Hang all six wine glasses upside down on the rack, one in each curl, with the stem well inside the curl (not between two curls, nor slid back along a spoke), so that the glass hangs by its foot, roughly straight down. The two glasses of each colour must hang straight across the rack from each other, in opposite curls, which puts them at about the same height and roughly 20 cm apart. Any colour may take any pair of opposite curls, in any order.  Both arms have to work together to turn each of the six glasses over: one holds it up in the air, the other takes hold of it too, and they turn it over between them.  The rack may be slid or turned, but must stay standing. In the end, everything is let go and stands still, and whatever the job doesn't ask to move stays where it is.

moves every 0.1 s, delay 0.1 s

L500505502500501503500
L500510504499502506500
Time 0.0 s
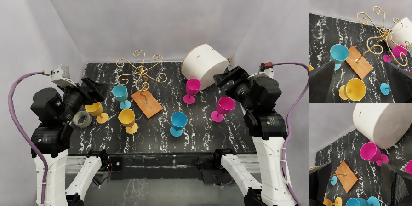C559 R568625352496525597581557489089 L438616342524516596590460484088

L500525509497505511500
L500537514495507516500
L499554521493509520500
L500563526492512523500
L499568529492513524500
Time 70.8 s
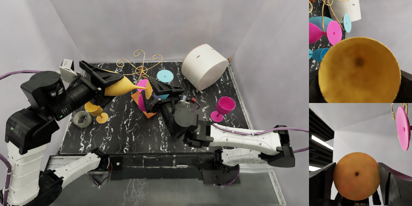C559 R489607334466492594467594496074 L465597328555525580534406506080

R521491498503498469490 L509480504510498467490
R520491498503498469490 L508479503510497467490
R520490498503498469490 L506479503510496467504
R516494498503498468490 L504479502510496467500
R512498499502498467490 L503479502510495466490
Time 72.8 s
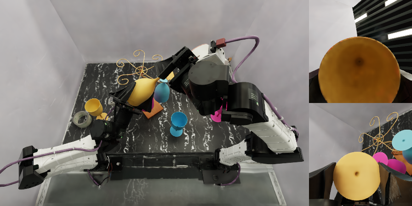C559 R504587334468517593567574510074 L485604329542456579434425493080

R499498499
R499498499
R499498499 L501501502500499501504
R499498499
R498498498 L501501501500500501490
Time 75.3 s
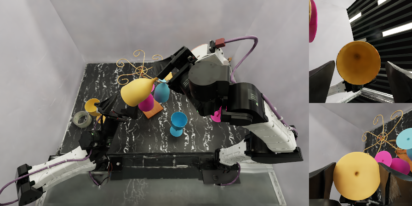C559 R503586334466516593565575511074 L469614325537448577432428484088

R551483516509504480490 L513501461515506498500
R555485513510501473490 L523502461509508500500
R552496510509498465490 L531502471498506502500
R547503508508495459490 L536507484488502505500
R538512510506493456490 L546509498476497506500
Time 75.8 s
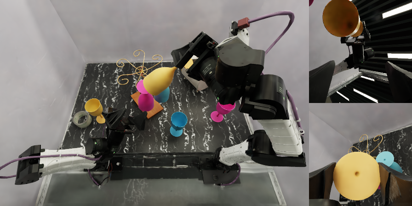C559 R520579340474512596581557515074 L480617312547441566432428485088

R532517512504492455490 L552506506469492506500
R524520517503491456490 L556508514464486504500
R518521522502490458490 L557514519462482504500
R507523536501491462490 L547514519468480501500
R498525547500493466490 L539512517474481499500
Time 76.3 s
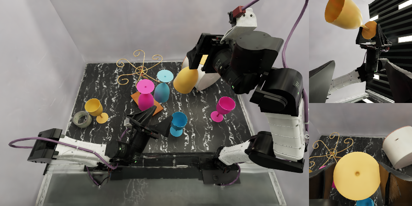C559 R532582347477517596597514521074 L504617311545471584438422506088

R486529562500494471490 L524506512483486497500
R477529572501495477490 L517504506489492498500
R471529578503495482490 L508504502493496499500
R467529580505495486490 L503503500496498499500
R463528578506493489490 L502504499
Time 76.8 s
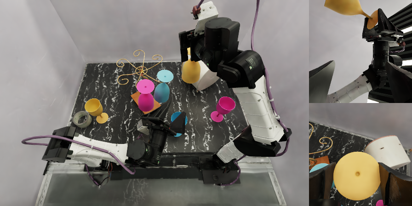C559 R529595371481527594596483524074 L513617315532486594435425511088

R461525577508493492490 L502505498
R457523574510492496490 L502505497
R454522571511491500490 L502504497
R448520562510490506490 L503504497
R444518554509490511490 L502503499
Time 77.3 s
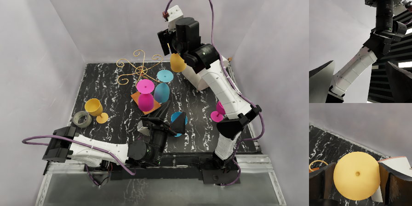C559 R513610399476525594591473531074 L514618315531487594435425511088

R442514539507490515490 L501502500
R441507526506490519490
R453497511505492518490
R460490501505493516490
R471487487504495511490
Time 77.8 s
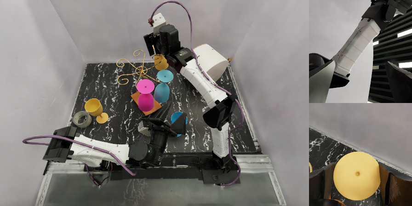C559 R495622413465521591590481539074 L514619315532487594435425512088

R480488477503496506490
R485494474501497503490
R491493472500497502490
R497485478501498503490
R499487483501499503490
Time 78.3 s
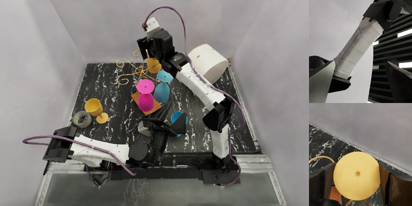C559 R487623407460519590589484543074 L514619315532487594435425512088

R502487490501500503490
R505487493501501503490
R506485493502501504490
R505485493502501504490
R505485494502501503490
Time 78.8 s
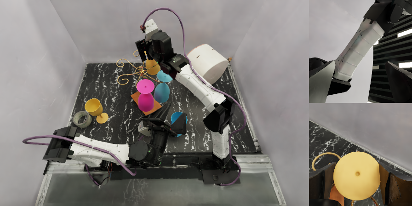C559 R486624405459520589588484545074 L514619315532487594435425512088

R503485496502501503490
R502490498
R500496500
R500498501
R500498501
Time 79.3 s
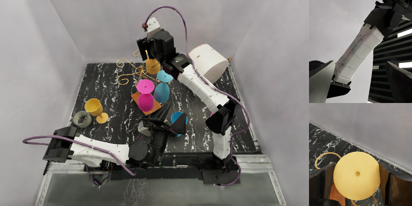C559 R487620403459518589589486544074 L514619315532487594435425512088

R500498501
R499498501
R499498501
hold
hold
R499504501
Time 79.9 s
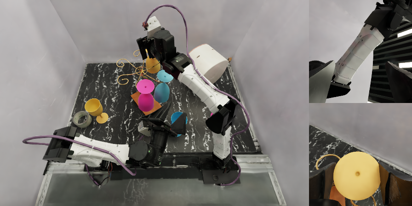C559 R487619403459516590589486543074 L514619315532487594435425512088

R499505501
R499505501
R499507497498500499490
R500509492497501498490
R498507486497501497490
R496507480497500497490
R497503476498500497490
R499500474500500497490
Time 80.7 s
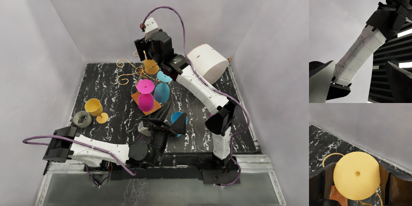C559 R485619400459517589589486544074 L514619315532487594435425512088

R505498474
R509500474500500497490
R516502478498500498490
R520503482497501499490
R526507489495501499490
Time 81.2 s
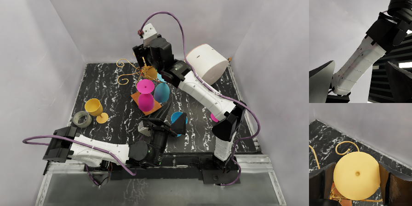C559 R485619391458518589588484545074 L514619315532487594435425512088

R529512494492500499490
R529514498491500499490
R528516502490500499490
R524510503492500500490
R519502502493499502490
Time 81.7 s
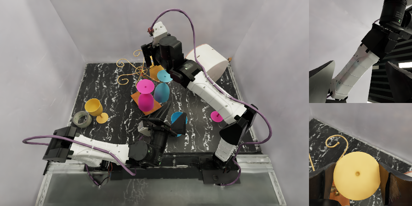C559 R493617389459520589589487543074 L514618315532487594435425512088

R513510505492498501490
R510516509491498500490
R508516511492499500490
R506518512491499500490
R503520513491499499490
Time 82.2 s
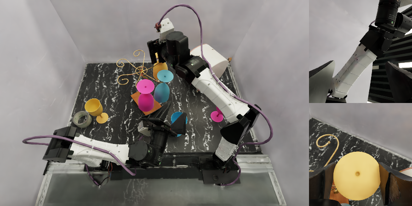C559 R499617392460523589590493543074 L514618315532487594435425512088

R501523514490499499490
R500525514490500498490
R499525513490500498490
R495523511491500498490
R491523510491500499490
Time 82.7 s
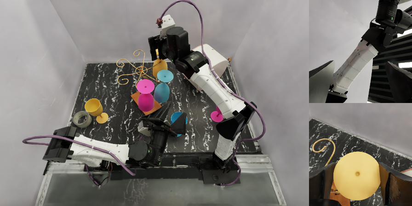C559 R499617396460526588591496542074 L514618315532487594435425512088

R489521507492500499490
R486519505493500499490
R490516501494499499490
R494512497496499498490
R498513497496500498490
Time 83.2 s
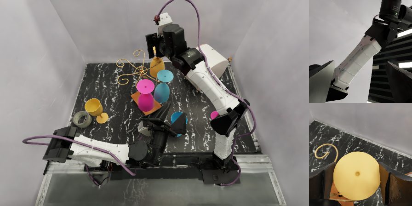C559 R496617398460527588591499542074 L514619315532487594435425512088

R500514498496500497490
R501514499496500497490
R502514500496500497490
R502514500496500497490
R501514500496500497490
R501513500496500498490
R501511500497500498490
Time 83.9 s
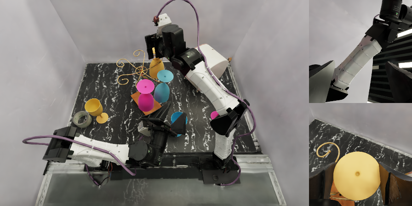C559 R495617398459527587591499542074 L514619315532487594435425512088

R500509501
R500508501
R500507501
R499505501
R499501501
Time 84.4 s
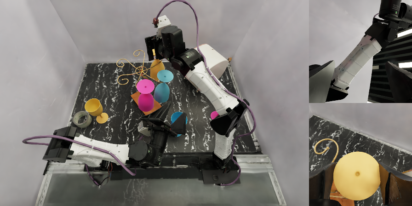C559 R495620397460531586591499542074 L514619315532487594435425512088

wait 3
R498499500
R499499501
hold
hold
R498499500
R498499500
R499498500
R500498501
R500498500
R500497501502500502490
R500496502504500503490
R501503503504500503490
R503508500503500502490
R506504496502500501490
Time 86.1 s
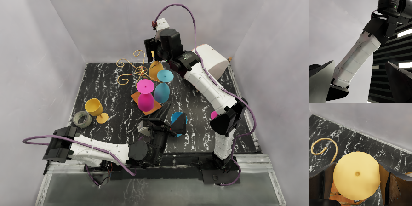C559 R494625399460531586591499542074 L514619315532487594435425512088

R509495493503500502490
R508493493
R506494494501501501490
R506494494500501500516
R506494494500501500516
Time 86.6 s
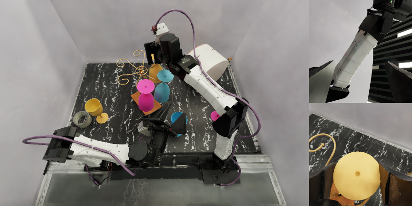C559 R494628399460530587590499543074 L514619315532487594435425512088

R506494494500500500514
R506494494
R506494494
R506494494
R506494494
R506495495
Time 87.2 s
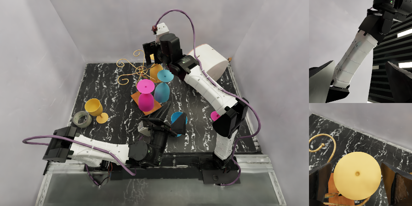C559 R494627399459529587590499543088 L514619315532487594435425512088

R505498496
R504501498497500497500
R504505501494500494500
R504495501495501496500
R504483504497501498500
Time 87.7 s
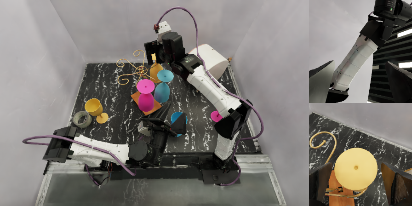C559 R496623396460530586591499542088 L514619315532487594435425512088

R518488494496503499500
R531496484494505500500
R545509469491506499500
R555505456491505500500
R561503450492506501500
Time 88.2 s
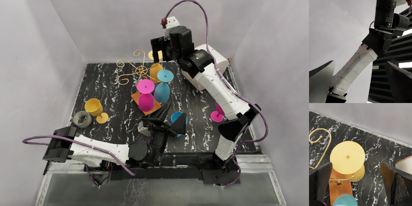C559 R506619390463535586592501539088 L514619315532487594435425512088

R563508450492506501500
R562524453490507499500
R559538457488508497500
R556545459487508497500
R555546460488508497500
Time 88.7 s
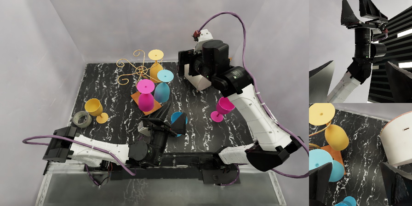C559 R532621369471541587595504529088 L514619315532487594435425512088

R554546460489508497500
R553545460490509498500
R552548462490509498500
R552551463490510497500
R552553467491512496500
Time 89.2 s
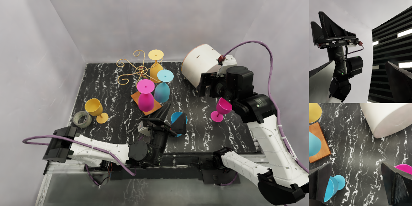C559 R556636351484549586599506515088 L514619315532487594435425512088

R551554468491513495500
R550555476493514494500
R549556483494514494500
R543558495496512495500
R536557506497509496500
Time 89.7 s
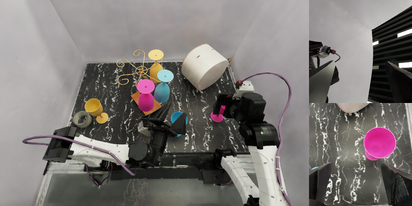C559 R578656337506555584600503491088 L514619315532487594435425512088

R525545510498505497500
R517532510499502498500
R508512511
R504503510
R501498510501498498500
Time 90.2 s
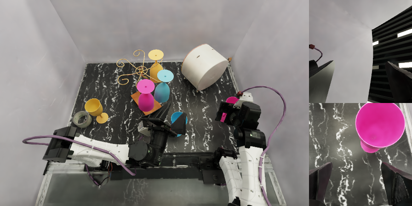C559 R587673335516559580598501480088 L514619315532487594435425512088

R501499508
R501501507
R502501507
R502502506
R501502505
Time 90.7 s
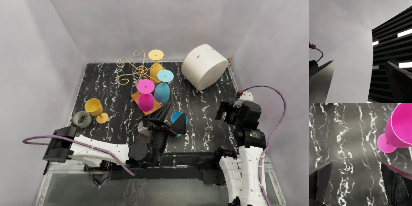C559 R587672337515557581598501481088 L514619315532487594435425512088

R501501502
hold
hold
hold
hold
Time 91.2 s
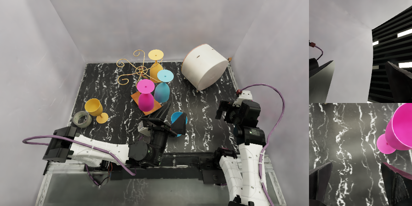C559 R587673338515558580598500482088 L514619315532487594435425512088

R505498501501502500500
R510497502501505500500
R526496503502511500500
R540496504502518500500
R550496503501522500500
R550496503501521500500
R539495502501516500500
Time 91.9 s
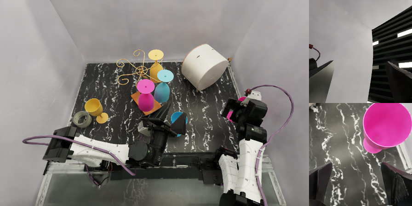C559 R599674338530559575593500464088 L514619315532487594435425512088

R529493501502512500500
R516490502503506499500
R509488503503503499500
R505489503503502499500
R503490503503501499500
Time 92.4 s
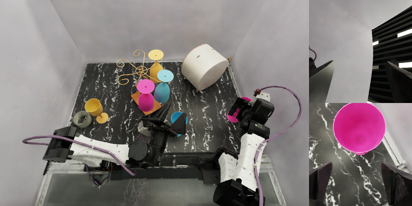C559 R607675337538560570588500452088 L514619315532487594435425512088

R503491502
R502491502
R502492502
R502494501
R501497500
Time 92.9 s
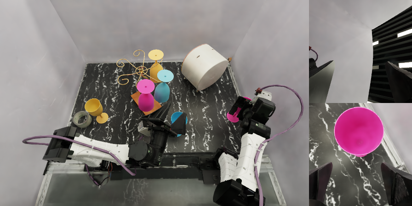C559 R608673338539558571588500452088 L514619315532487594435425512088

hold
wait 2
R501506504
R503512507
R507516515
R510521520500501500500
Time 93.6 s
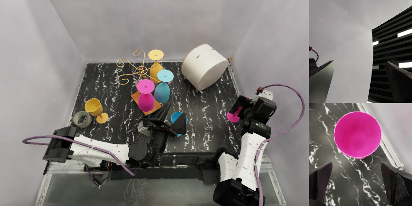C559 R609672339540557572587500452088 L514619315532487594435425512088

R511527522
R511528522
R511525521
R510522520500500500500
R508521517
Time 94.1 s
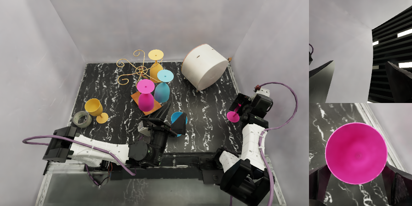C559 R614680347539559571587500451088 L514619315532487594435425512088

R507522515499500500500
R504522509498501501500
R501521505497501501500
R500511503499500500500
R500501503500500499500
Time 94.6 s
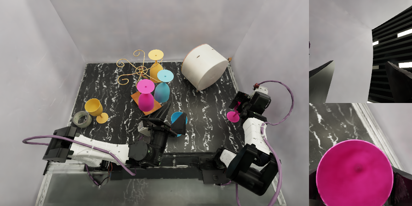C559 R617685353539559571587500452088 L514619315532487594435425512088

R500500501500500499485
R499502500500500500485
R499502500500500500489
R499502500500500500494
R499502500500500500494
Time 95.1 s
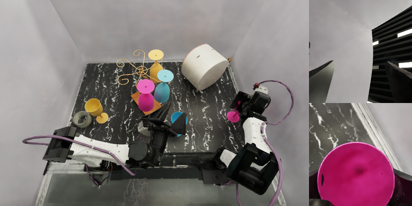C559 R617685353539559571588500452081 L514619315532487594435425512088

R499502500499500500493
R499502500
R499502500500500500504
R498499497498500501490
R496496494496500502490
R495483493495501503504
R494470492496502504500
R486458491499503507500
R477455488501505510490
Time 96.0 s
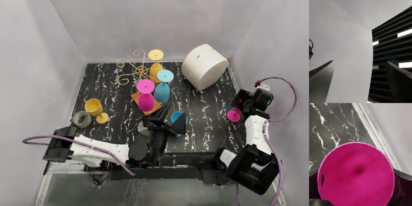C559 R616679353538560570587501452081 L514619315532487594435425512088

R462452483503504514490
R452451479503504516504
R445450477504503518500
R442452477504502519500
R441456476503500520490
